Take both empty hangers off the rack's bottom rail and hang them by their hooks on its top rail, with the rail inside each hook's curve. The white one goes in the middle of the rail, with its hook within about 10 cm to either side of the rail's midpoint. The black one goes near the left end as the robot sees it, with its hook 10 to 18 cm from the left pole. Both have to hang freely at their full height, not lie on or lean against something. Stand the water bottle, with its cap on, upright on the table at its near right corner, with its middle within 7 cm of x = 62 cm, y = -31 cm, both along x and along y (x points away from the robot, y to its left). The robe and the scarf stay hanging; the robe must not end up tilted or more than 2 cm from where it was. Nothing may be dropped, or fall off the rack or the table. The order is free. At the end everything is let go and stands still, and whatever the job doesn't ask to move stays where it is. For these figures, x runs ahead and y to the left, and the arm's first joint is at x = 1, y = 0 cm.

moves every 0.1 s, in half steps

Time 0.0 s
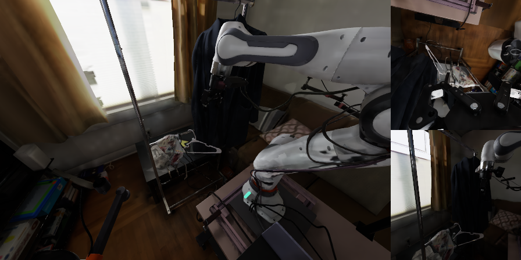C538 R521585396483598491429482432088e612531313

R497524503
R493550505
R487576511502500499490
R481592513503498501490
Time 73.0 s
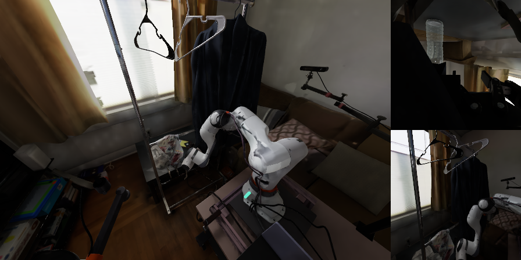C538 R514726484533518593406503533061e550610413

R439502435472472499500
R438502433470472498494
R439500428469472496494
R442500432469472496495e529458515
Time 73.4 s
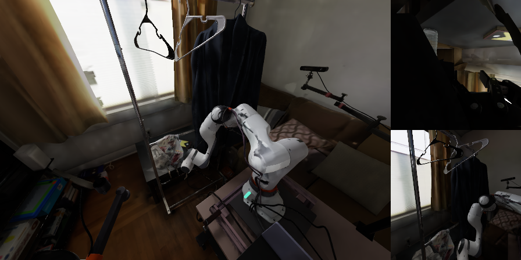C538 R504726471522530593402506521055e550604414

R444498426468472494500e533460516
R449500423468472494500
R456500424468474494500
R467494418470474494495
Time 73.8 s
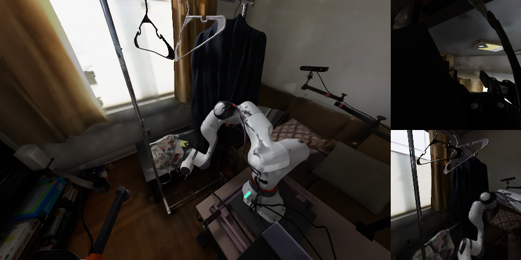C538 R498726459513542590401509510055e554598415

R478488414470474494495
R488484417473476495500
R511478424475480494500
R526476436478484493500
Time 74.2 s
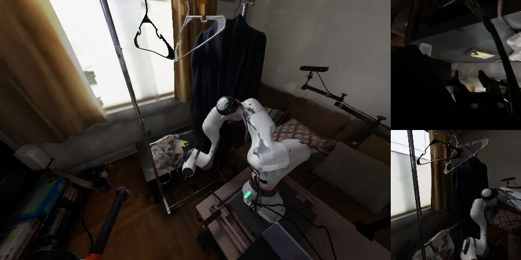C538 R497724447506551586401511500050e557592415

R534476446481488494500e545446507
R533478454483490493500e542454506
R519484470485492495500
R514486478488492496500
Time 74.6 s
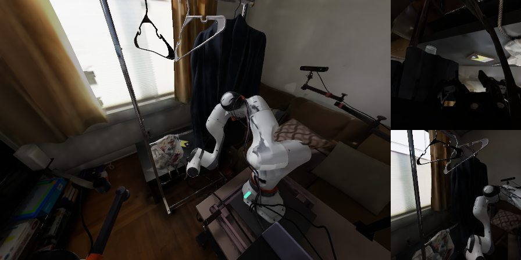C538 R503722440504555583401512497050e561587416

R507488483490492495500
R505490483490492497500
R501490485490494497500
R500492487490494497500
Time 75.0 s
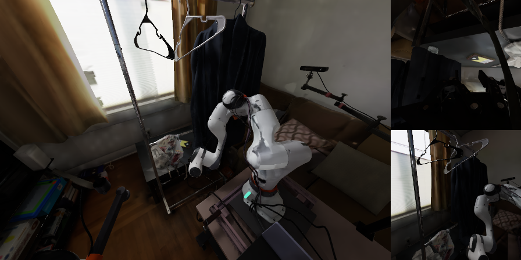C538 R506720437503557582401513495050e563584416

R500492489490494497500e525488504
R500492489490496497500e525488506
R499494492490496497500
R495496498493496498500
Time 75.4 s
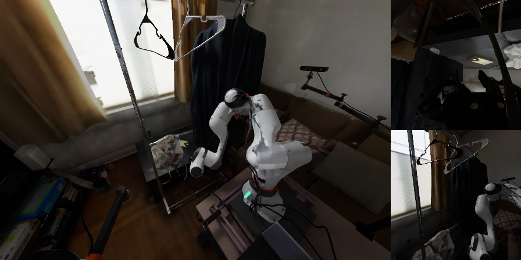C538 R508720435503559581401514494050e566583417

R492496501495496498500
R487496505496494499500
R485496505496494499500
R483496506496494499500
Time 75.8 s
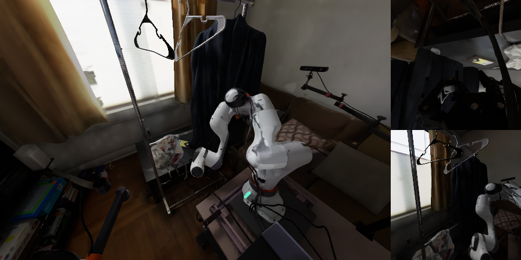C538 R509719435503559581401514494050e566583417

R483498506496496499500
R485498505
R489502506
R493504505
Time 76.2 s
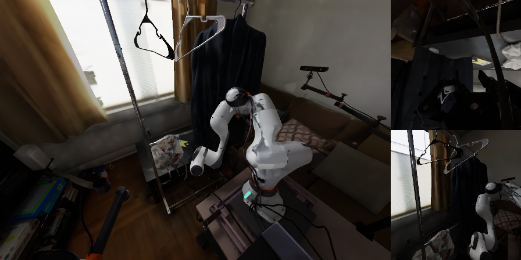C538 R507719435502560580401514492050e567582417

R495504504
R496504501
R498504501
hold
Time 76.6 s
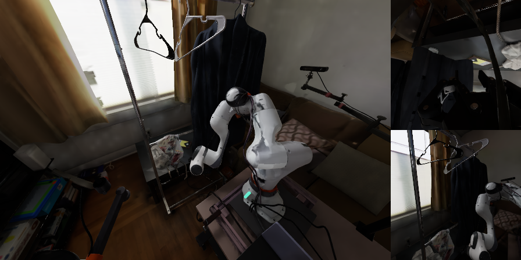C538 R507719436502561579401514492050e567582417

R499504498
R499504498
R499504498
R499504498
